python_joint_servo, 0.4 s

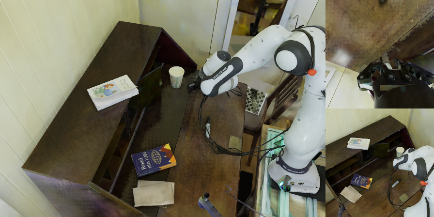R joints -40 17 9 -137 11 178 5, 509 -317 66, 36 -18 -91, 70 70 14, 46. Camera 378 709 1137, 18 -61 -77, -96 -29 0
arm.servo_j([-0.702, 0.293, 0.160, -2.388, 0.188, 3.100, 0.083])
arm.gripper.move(0.046)

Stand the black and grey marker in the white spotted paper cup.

arm.servo_j([-0.771, 0.182, 0.200, -2.404, 0.347, 2.688, 0.169])
